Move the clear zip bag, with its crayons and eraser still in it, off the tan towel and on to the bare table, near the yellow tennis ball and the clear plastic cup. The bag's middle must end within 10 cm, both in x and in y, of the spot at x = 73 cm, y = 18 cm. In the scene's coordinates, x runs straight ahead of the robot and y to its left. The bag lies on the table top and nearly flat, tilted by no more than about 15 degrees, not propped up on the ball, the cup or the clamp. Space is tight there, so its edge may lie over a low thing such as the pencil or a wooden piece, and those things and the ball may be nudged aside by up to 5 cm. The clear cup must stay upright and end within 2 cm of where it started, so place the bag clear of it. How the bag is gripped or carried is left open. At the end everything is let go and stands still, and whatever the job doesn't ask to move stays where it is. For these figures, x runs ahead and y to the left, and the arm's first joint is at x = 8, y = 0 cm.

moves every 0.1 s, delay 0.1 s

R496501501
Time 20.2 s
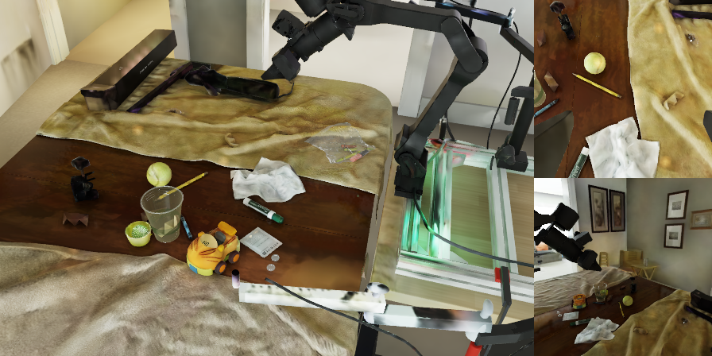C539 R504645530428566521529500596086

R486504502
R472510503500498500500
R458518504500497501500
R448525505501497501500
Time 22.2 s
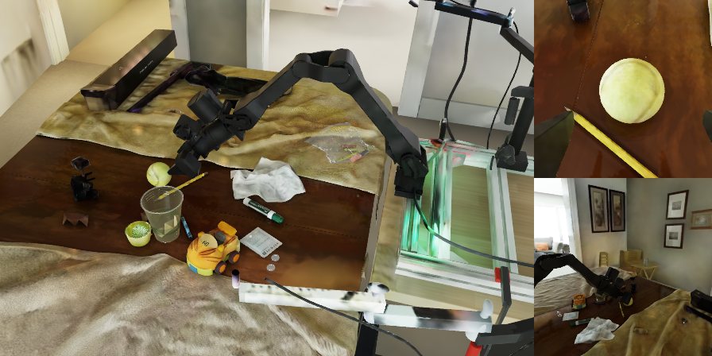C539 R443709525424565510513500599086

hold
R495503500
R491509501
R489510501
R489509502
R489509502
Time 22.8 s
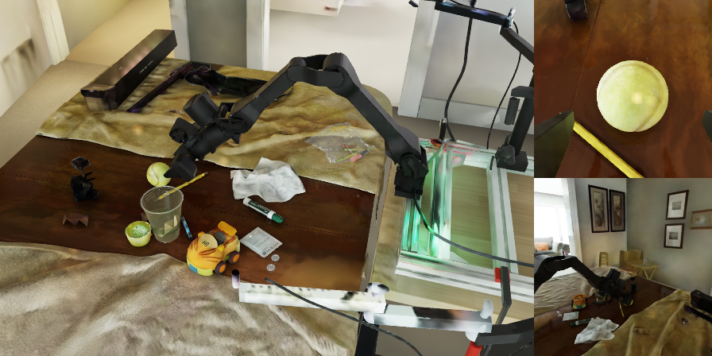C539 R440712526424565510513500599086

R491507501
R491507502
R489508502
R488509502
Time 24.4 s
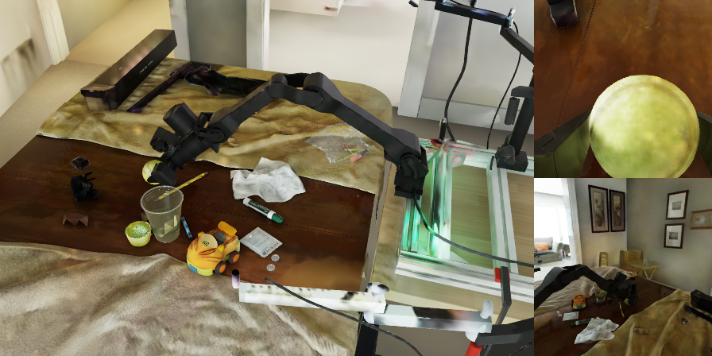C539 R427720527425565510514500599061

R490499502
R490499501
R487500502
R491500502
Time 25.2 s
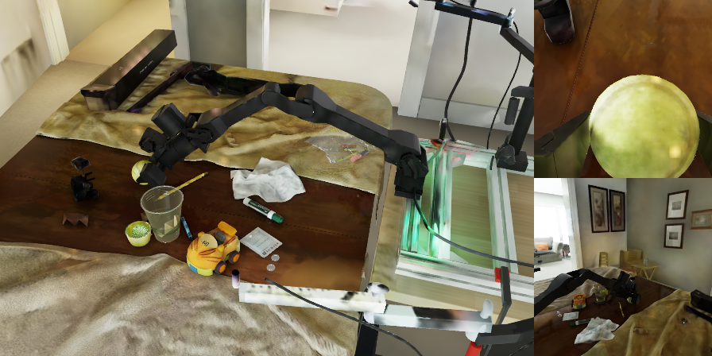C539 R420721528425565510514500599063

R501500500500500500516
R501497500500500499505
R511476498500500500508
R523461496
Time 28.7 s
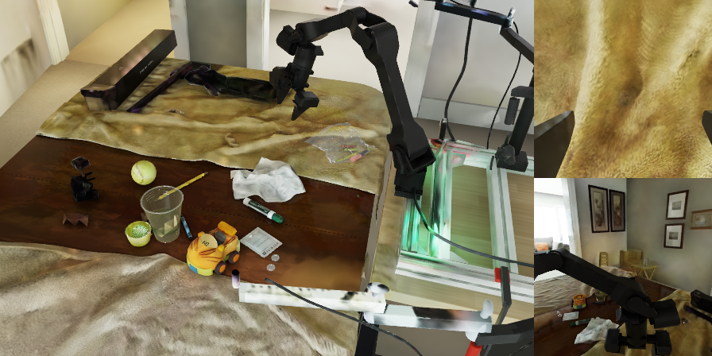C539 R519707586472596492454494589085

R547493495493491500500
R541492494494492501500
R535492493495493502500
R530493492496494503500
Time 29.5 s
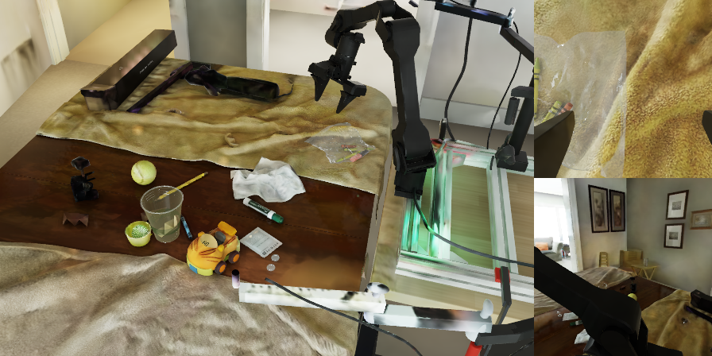C539 R546701583471592475439502579085

R503499498
hold
hold
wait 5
R499506498500500501460
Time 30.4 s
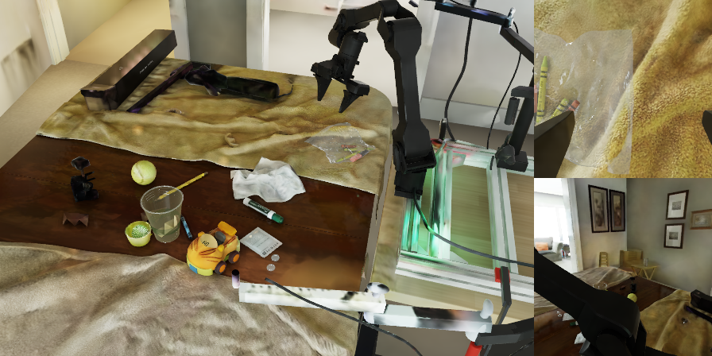C539 R547700583470592474439503579085

R500511496500500501460
R500514495500500500465
R500514495500501500487
R499514495500501500507
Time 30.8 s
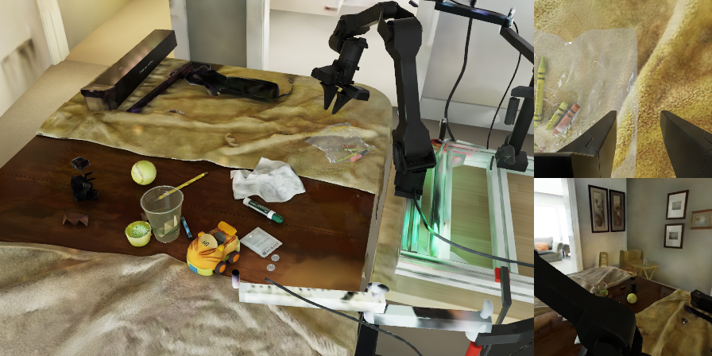C539 R547704581470592473439503579033

R499514495
R498514496
R499515495500501500500
R499514495
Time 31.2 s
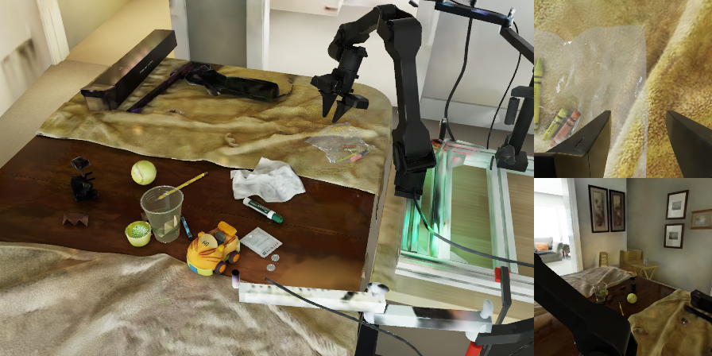C539 R547710579470592474439503579036

R499509496
R498509498
R497512497
R496515495
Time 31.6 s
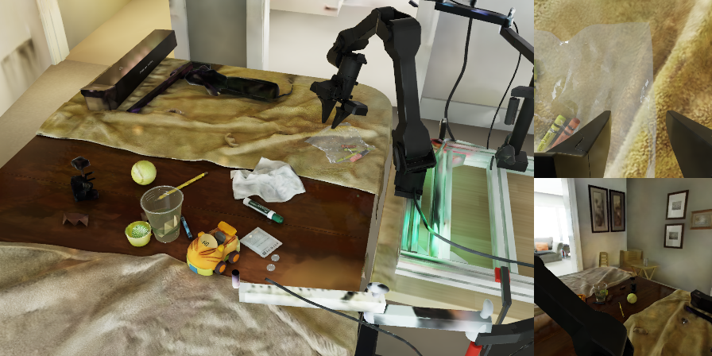C539 R546714577470592474440502580036

R495514497
R498509497
R499506498
R498505499
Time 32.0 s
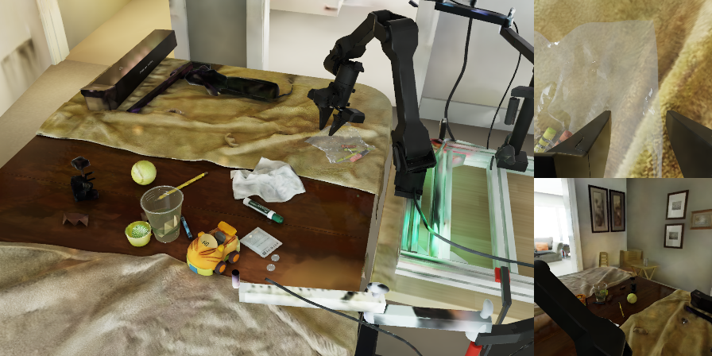C539 R545718576469592474439502580036

R499504500500501500464
R499502500500501500464
R500501500500500500480
hold
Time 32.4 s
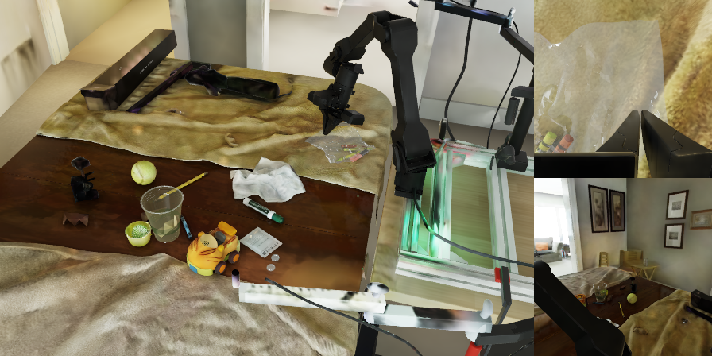C539 R545719576469592474440503580001

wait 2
R500493500
R500486500
R492476498501508500500
R486470494500515500500
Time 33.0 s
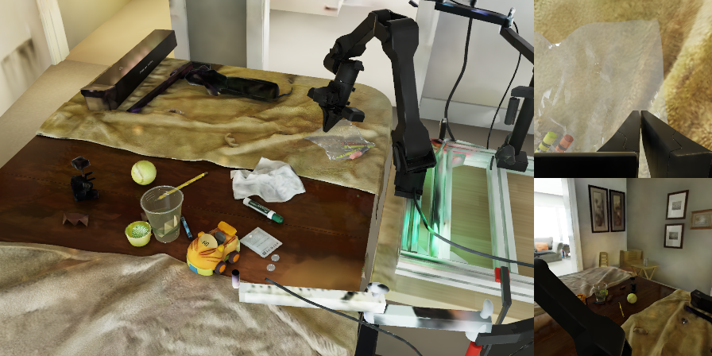C539 R545716576469592475441502581000

R482467492500519500500
R483468493500518500500
R483469493500518500500
R483468492500518500500
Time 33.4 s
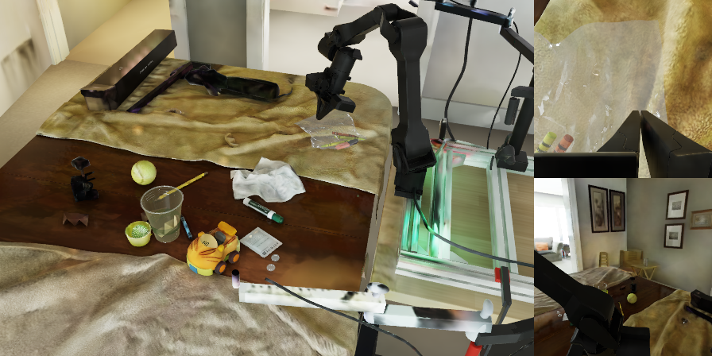C539 R538704573465592483462502593000

R490481496500511500500
R497493500500504500500
hold
hold
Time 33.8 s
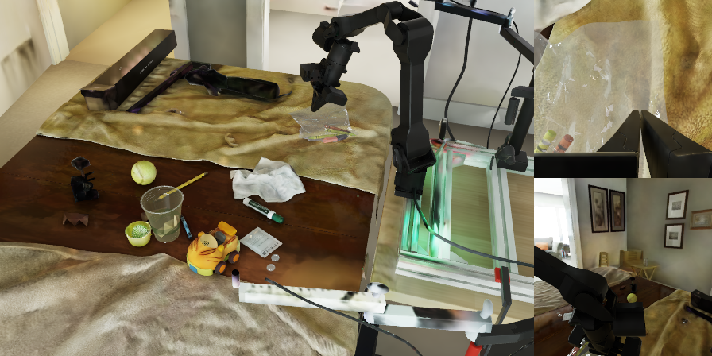C539 R535697571463592488475503597000

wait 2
R498500500
R493501502500501499500
R486501502500503498500
R478502503500504497500
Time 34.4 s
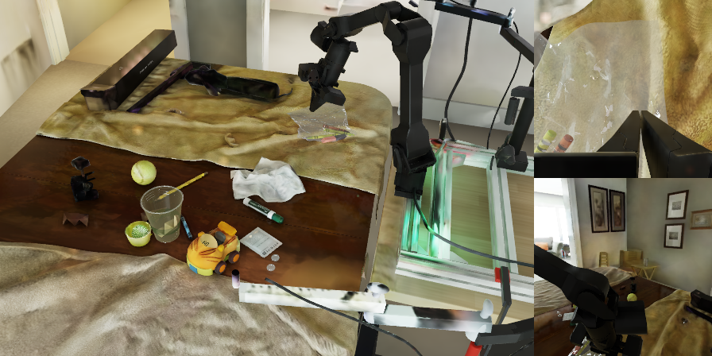C539 R533697572464593488476503597000

R471502503499506496500
R464502503500507496500
R457502500500508496500
R451504496501509496500
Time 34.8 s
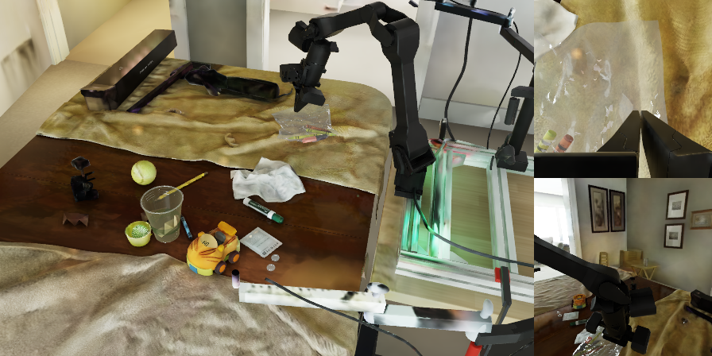C539 R520698572469595491484504599000

R447504493501510497500
R443505488501511497500
R440506482502511498500
R440507476502512499500
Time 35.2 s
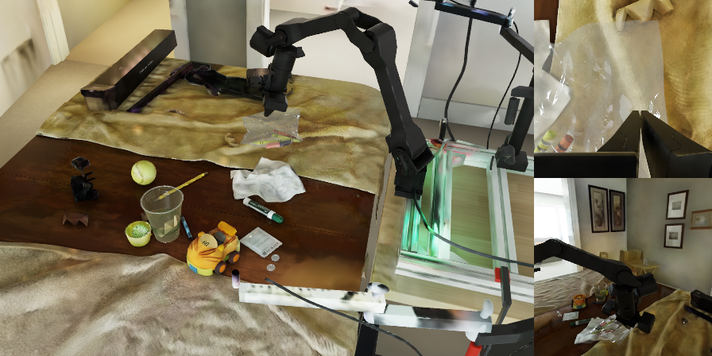C539 R499701568473596497498502600000

R440507471502512501500
R442506467502512502500
R446506464501511503500
R450506461501510504500
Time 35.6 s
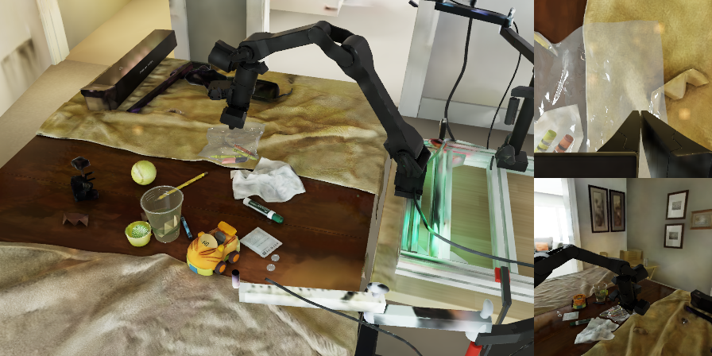C539 R476704556473596505514499599000

R455506460501510504500
R461506461500509504500
R468505465500508504500
R475504471500506503500
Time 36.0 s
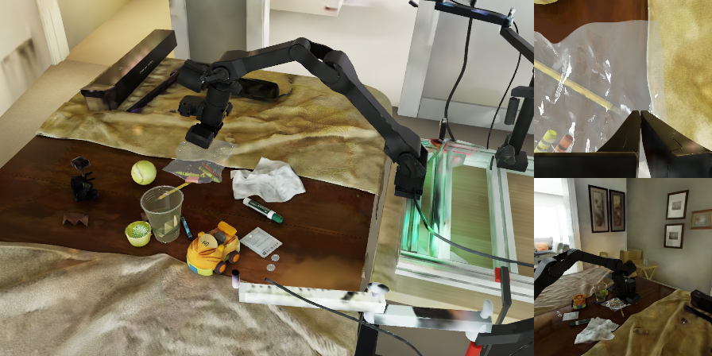C539 R459707539469594510527499596000

R482502478500505503500
R490501487500503502500
R496501496
hold
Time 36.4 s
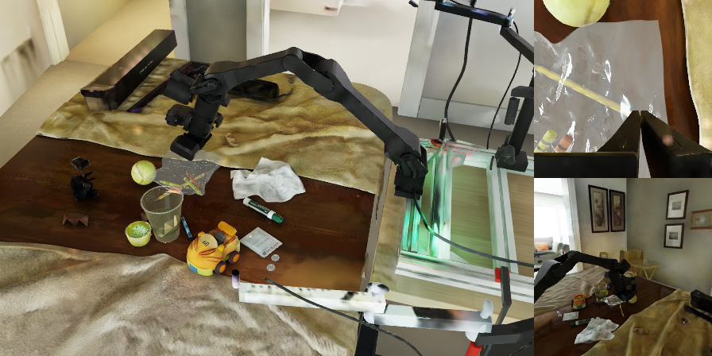C539 R453708532467593512533499595000

hold
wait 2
R498505500
R497510501
R495512501
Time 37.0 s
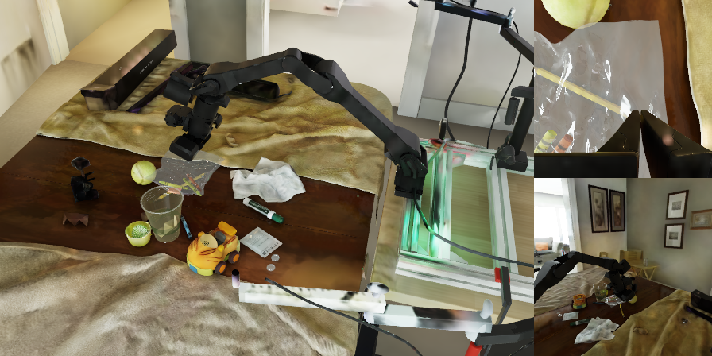C539 R453709532466593512533499595000

R495512501
R495511501
R495511500
R495511501
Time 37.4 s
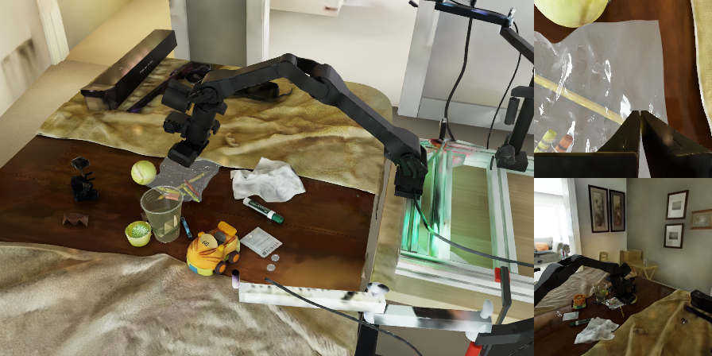C539 R451714532467593512533499595000

R495511502
R496508501
R498505501
R500502501500500500528
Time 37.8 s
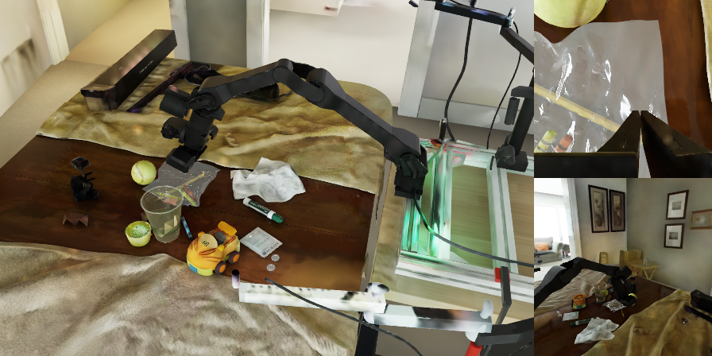C539 R449718532467593512533499595000

R500502500500500500528
R500500500500500500520
hold
hold
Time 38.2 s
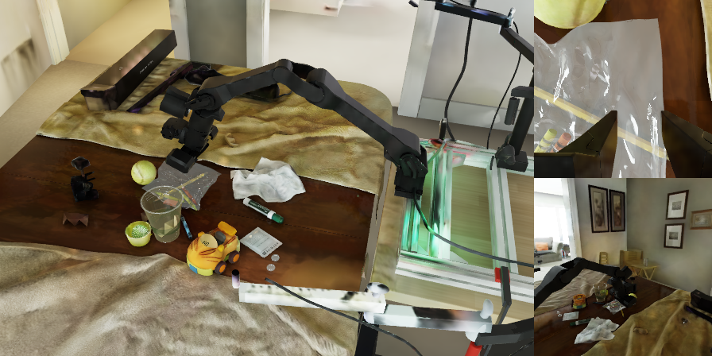C539 R449718533466593512533499595028

hold
R502487499500500500517
R502473499500500500517
R507460497500500500540
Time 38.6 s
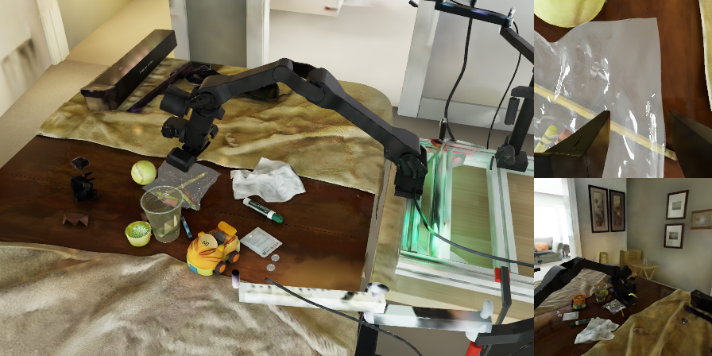C539 R450715533467594512533499595042

R513456496500500500539
R516455494500500500528
R516456494500500500506
R509472497
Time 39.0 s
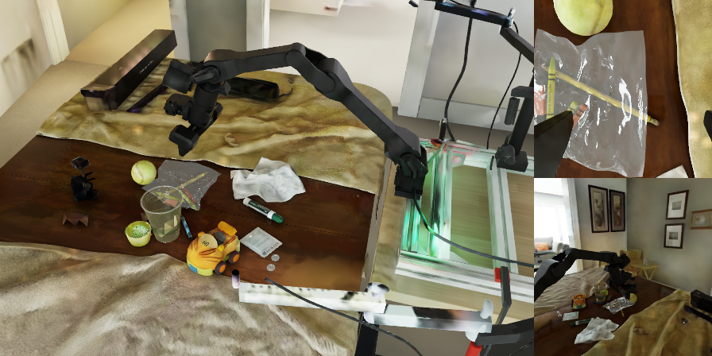C539 R454698531467594512532499595087

R503491499
hold
hold
hold
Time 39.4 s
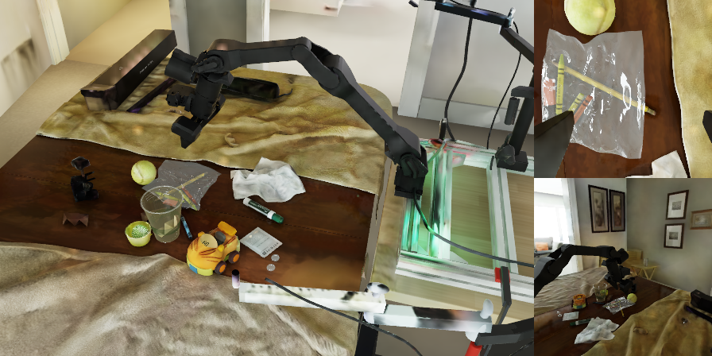C539 R456693530467593512532499595086

hold
hold
hold
hold
